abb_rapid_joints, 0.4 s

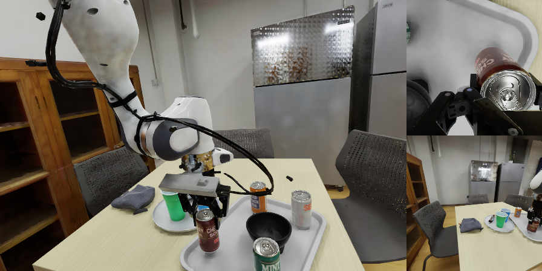R joints -8 17 -12 -143 9 160 -27, 433 -173 101, 0 0 -100, 6 100 0, 59. Camera -18 -347 464, 92 31 -23, 29 -95 -12
MoveAbsJ [-8.4,16.6,-12.1,-143.2,8.7,159.7,-26.8], vmax, fine, tool0;
g_MoveTo 58.5;

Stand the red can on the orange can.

MoveAbsJ [-6.8,2.5,-15.3,-132.5,0.3,135.3,-20.4], vmax, fine, tool0;
g_MoveTo 18.1;
